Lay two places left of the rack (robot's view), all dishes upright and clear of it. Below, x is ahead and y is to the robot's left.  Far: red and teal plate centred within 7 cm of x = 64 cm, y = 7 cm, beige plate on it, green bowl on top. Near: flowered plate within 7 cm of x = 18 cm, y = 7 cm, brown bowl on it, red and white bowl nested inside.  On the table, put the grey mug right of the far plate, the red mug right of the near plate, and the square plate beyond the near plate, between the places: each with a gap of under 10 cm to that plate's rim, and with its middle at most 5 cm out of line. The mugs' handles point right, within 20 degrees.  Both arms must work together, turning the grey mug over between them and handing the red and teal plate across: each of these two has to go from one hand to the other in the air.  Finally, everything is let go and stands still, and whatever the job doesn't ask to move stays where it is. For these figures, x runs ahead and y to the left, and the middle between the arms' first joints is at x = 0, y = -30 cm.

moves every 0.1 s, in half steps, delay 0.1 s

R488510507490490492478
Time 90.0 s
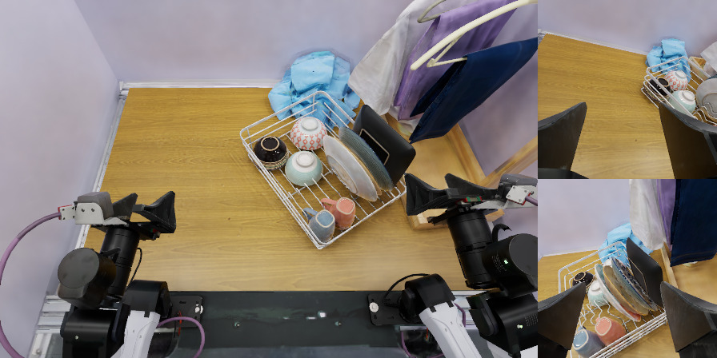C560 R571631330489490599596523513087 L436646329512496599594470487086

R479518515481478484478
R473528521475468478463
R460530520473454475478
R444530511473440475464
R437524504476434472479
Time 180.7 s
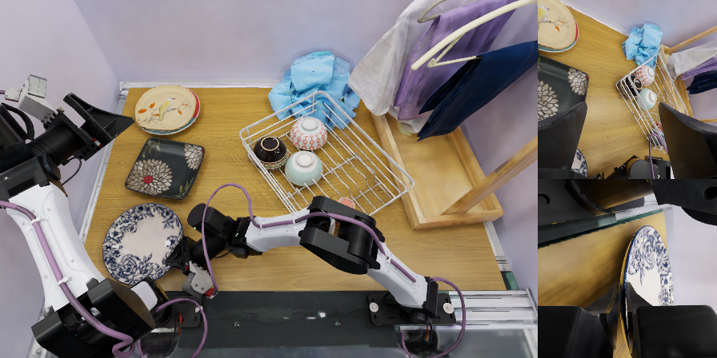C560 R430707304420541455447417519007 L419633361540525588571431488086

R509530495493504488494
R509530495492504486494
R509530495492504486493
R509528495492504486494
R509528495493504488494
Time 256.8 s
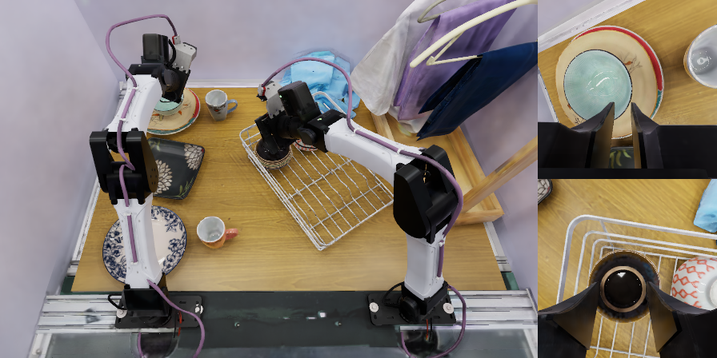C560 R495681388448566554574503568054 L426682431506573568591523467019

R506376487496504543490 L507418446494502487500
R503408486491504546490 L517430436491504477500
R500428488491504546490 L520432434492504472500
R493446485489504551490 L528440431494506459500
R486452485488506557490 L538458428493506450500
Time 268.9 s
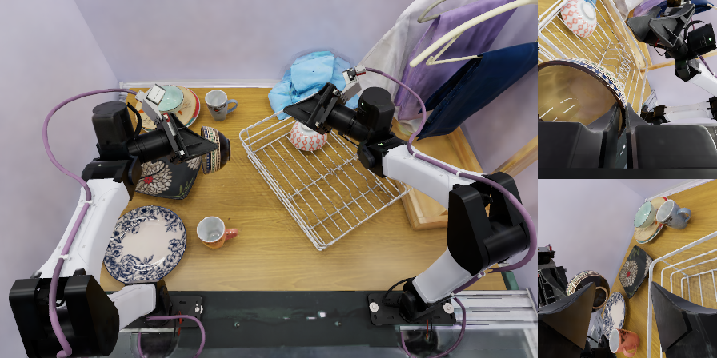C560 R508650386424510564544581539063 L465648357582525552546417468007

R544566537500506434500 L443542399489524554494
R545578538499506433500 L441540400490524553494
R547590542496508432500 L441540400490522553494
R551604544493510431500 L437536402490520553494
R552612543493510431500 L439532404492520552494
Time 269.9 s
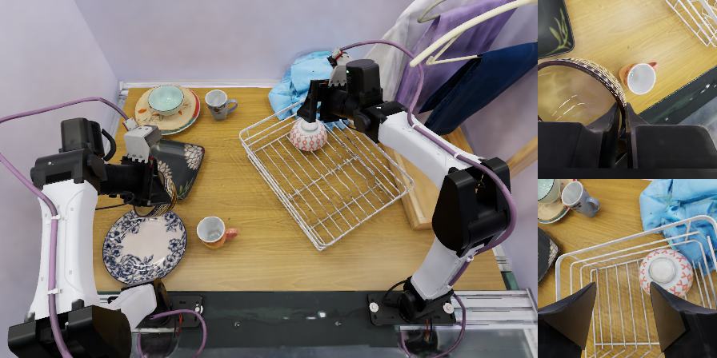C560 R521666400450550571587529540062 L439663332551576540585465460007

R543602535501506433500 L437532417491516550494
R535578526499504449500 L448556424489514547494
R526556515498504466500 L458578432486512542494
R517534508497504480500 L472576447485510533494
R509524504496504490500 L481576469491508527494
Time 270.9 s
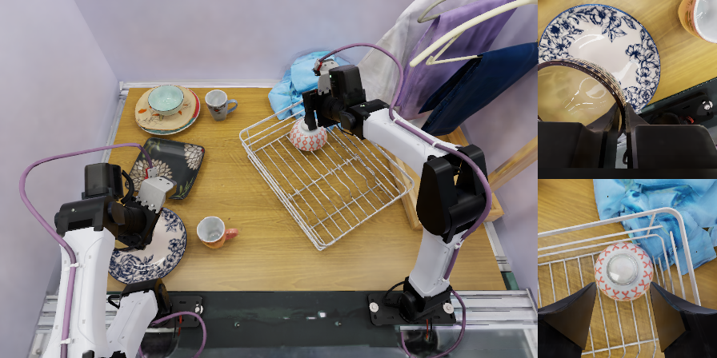C560 R527679405470562573592500538062 L425684317516593533587503451007

R501508497 L503534498498498504494
L504532495
L506526494497498502494
L506522494
L506522494497498502494
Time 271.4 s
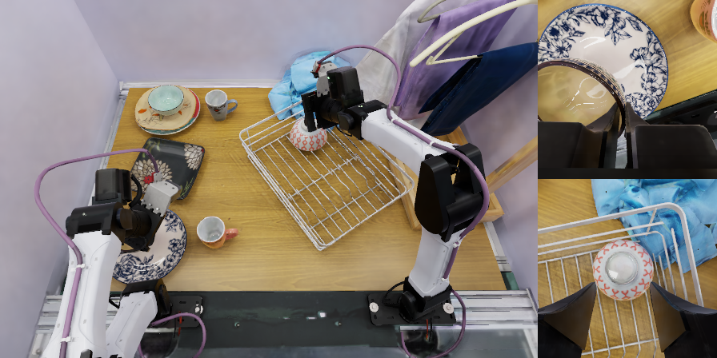C560 R527680405471563572593499538062 L424690318512593534586507450007

L505522492
L505522492
L505516492
L506510491
L506506491
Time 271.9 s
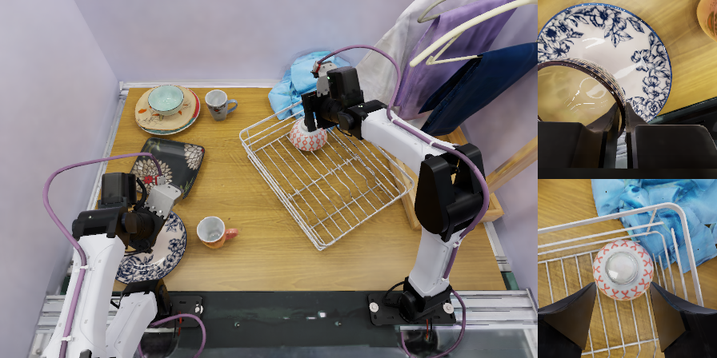C560 R527680405471563572593499538062 L424693318510593535586509451007

L508504490
L508504490493500497494
L509506488493500497494
L507506489493500497494
L505506490494500499494
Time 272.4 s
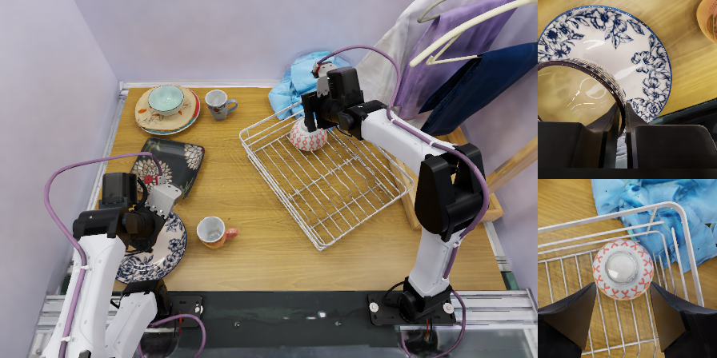C560 R527681405471563572593499538062 L424693319510593535586509451007

L504504491
L504504491
L502502492
L499502494
hold
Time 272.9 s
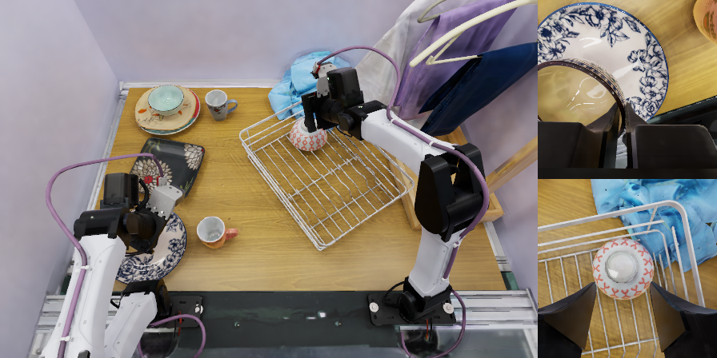C560 R527681405471563572593499538062 L425693318511594534587508451007

hold
hold
hold
R492508510 L503518498
R484518519500498500500 L507536496
R481528530 L506540499
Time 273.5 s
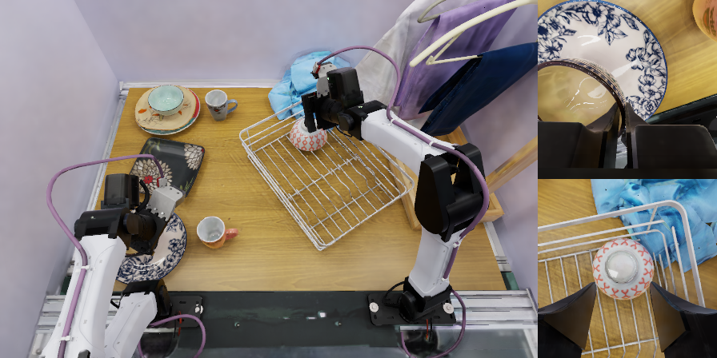C560 R527681405471564572593499538062 L425695316511594532587507450007

R478532537 L504528507
R479518541 L500512519510498501494
R483496537507500503500 L501504521510498501494
R486486530509500504500 L502508515507498500494
R489488523510500505500 L502512511
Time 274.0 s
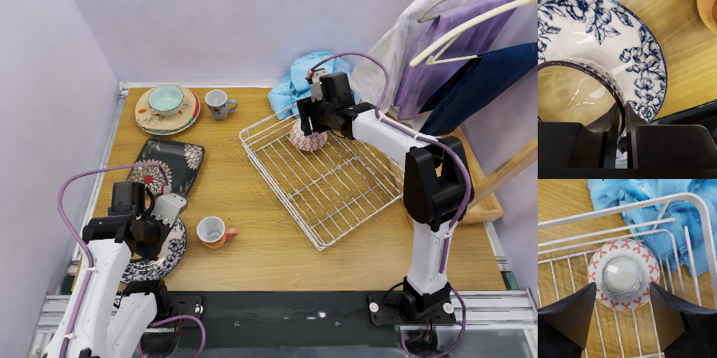C560 R526689408472567569592499538062 L426700315510594531586507450007

R491496520509500504500 L502516508
R492506517507500503500 L503514505
R495518510 L506514501
R495526508 L507512500
R496528505 L508512498
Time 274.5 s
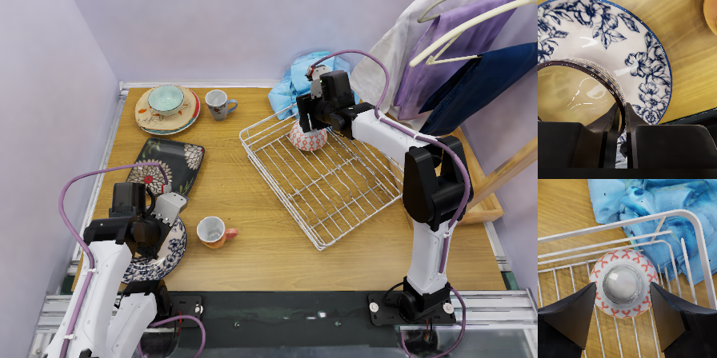C560 R525688410471563572592499538062 L425701317509594534586510451007

R496522505 L508512498
R496514505 L508512498
R496510505 L507512496
R496510505 L509512495497500495494
R498510504 L509512495497500495494
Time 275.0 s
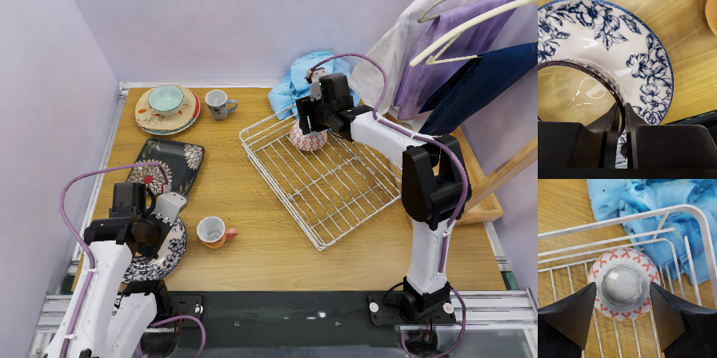C560 R525690410471563572592499538062 L425701317508593535587510451007

R497510502 L509512495497500495494
R498508501 L509512495497500495494
L507510493497500495494
L509510492495500496494
L509510492494500494494
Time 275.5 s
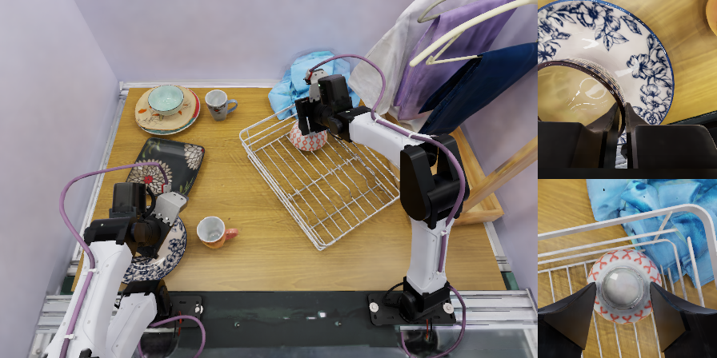C560 R524691411471563572592499538062 L425701317508593535587511451007

L509510492494500494494
L507510493497500495494
L509508495497500495494
R500498500500500500460 L509508495497500495514
R500498500500500500460 L509510492494500494514
R500500500500500500460 L509508495497500495513
R500500500500500500460 L506498501
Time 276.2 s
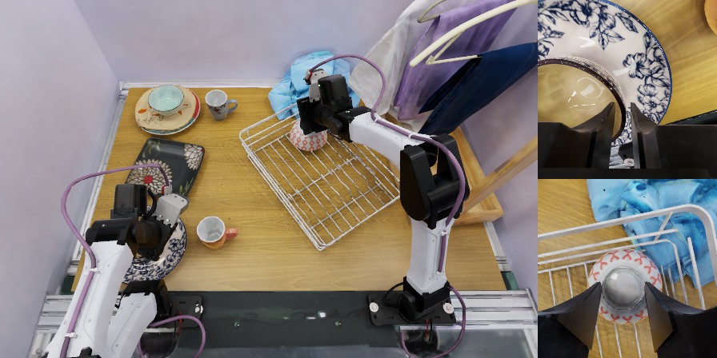C560 R524691411471563572592499538050 L425702316509594533587508451019

R502500499500500500460 L502494503
R500498500500500500460 L502494503
L502494503
R502472499 L502468499
R500444500 L502442496
R504402491499500506490 L499408494
R507362481499500514490 L495388491
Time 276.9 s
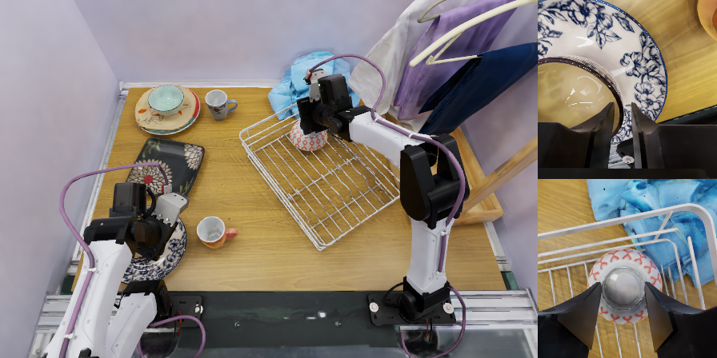C560 R524691410471565571592499538050 L426699317511594534587507451020

R505326471502500529490 L493374488496500498500
R502336477509500530490 L493414481492500498500
R503356489513502525490 L494454478488500500500
R503350486513502532490 L494448475487502498500
R491374475506504543490 L507438496488500484500
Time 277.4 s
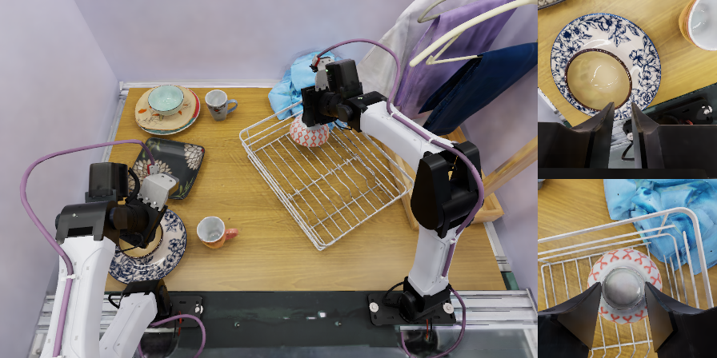C560 R524677405466565568592508539050 L426680318513592537587507452020

R480380463504504556490 L520418525493496469500
R468382459507504564490 L535436542494494457500
R454398456507502569490 L547456539491496451500
R446408463506502571490 L553462540493494446505
R442412467507502573490 L555454544497492445505
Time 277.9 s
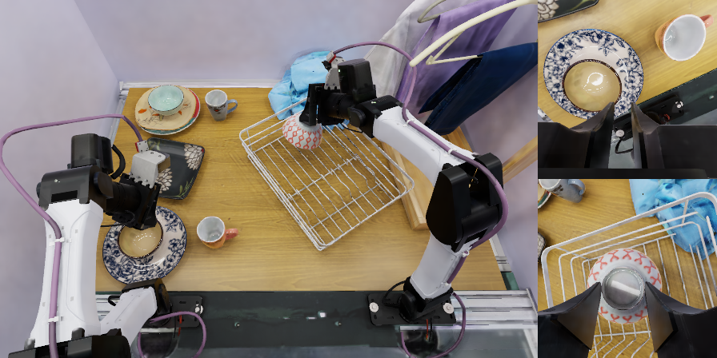C560 R520670397453559566588533534050 L431670324530590533588487455020

R441404468510502574490 L556450550499490444505
R439394469514502576490 L558452551498490443500
R435384467517502577490 L557450554498488443500
R431378465518502578490 L555448558499488442500
R431378465518500578490 L552446562502486442505
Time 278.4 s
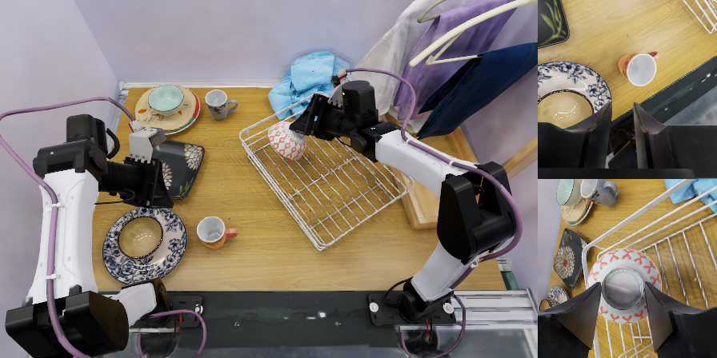C560 R513670389439545566574563525050 L441664332555577532582458461025

R436378464516502579490 L552444565504486441505
R439378465516502579490 L550442566504486441505
R442376463517502581490 L549440568504486441500
R445372464519504580490 L550438570504488441500
R450370465519506580490 L550440570503488440500
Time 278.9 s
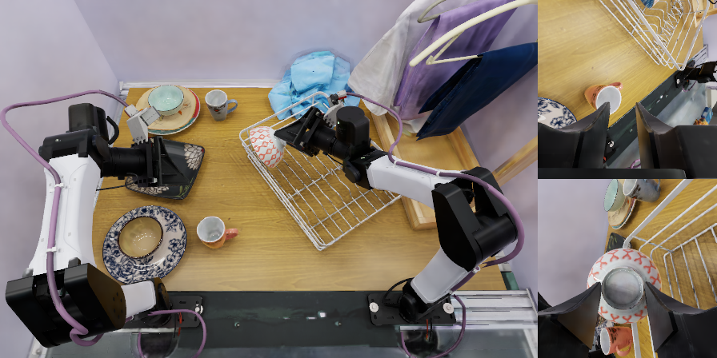C560 R502667380429524566547586520050 L450656342574557537567432469031

R454376467517508581490 L551444567501488441500
R458386470514508580490 L554450565498490440500
R472404482513508563490 L539458549501494455500
R490420495513506544490 L534454547504494457506
R507420507514508531490 L527452544507494463506
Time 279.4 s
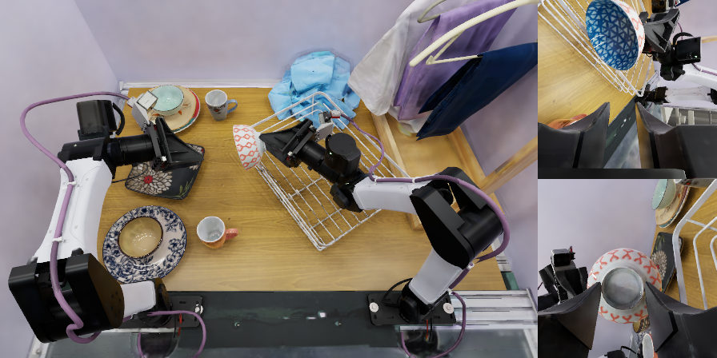C560 R492660372426500568517597519050 L458650353585533542545414477031

R511424510517508524490 L528456542507496465505
R510436508514506519490 L522458531509498476500
R510444508514504515490 L518454529511498479500
R509452506512504512490 L515464524510496482500
R507460503510502508490 L514476522507496481500
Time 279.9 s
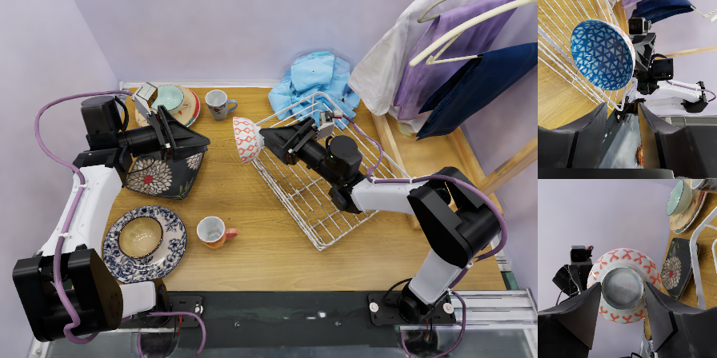C560 R492655373428491569509597521050 L463645359588517545530407478036

R505468504509502506490 L513480520507496484500
R504474502505502504490 L511476521508496486500
R504478502 L512478523508496486500
R502484503 L510484524506496487500
R501484502 L506492522504494491500
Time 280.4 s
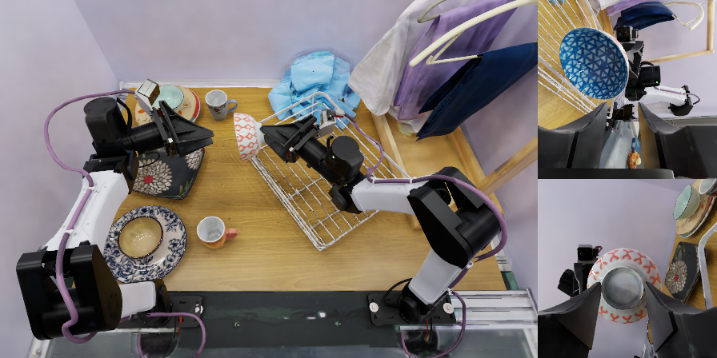C560 R492652373429488570506597524050 L465641361589508546520405478036

R501488502 L503494520504494495500
R501494502 L499496514505494497500
L499500514504494500500
R500508500 L498504513503494501500
R498510501 L498506513504494502500
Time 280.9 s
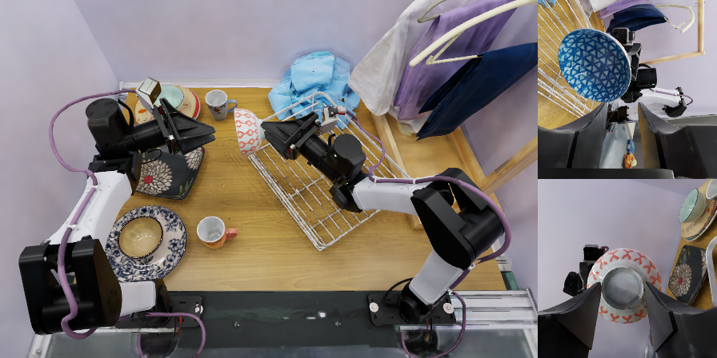C560 R493649373430485570505596526050 L466639362589504546516404478036

R497510499 L498506513503494501500
R497508499 L499506510
R497506499 L499504506
R499506498
R499502498
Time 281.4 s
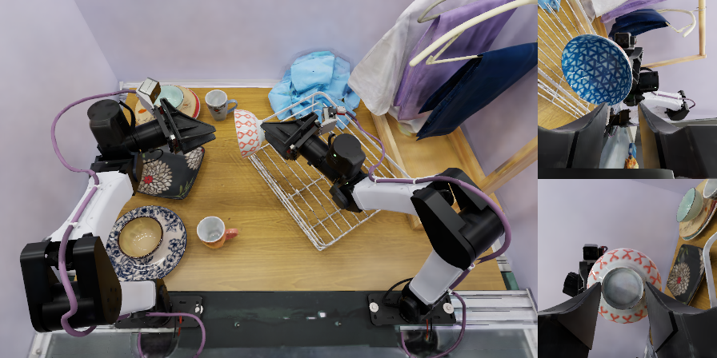C560 R493650373430486570506597525050 L466641363588504548517404477036

hold
hold
L518494506
L534488510
L549490519
L551490525
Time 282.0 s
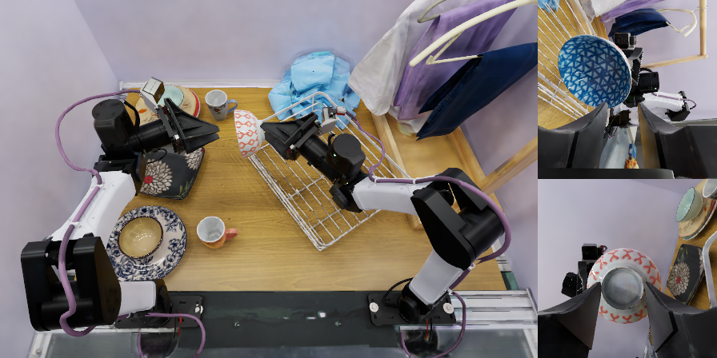C560 R493650373430487570506597525050 L469641363588504547517404477036

L537488529
L528482527
L525476522507496500500
L525474518507498500500
L517476513507498500500
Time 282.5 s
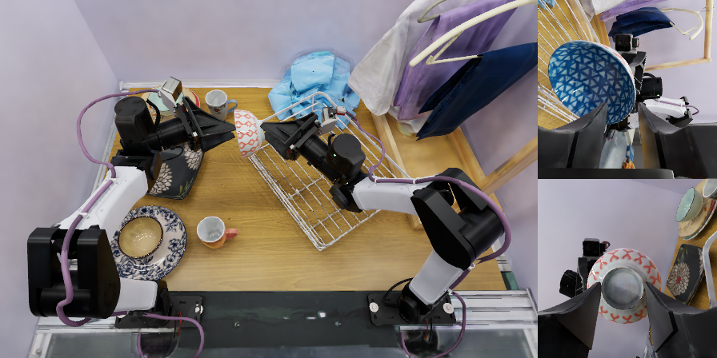C560 R493650373430487570506597525050 L477643366588506547517404480036

L513478513506498499500
L513480513504498500500
L516480511
L519478512507498500500
L516478511506498499500
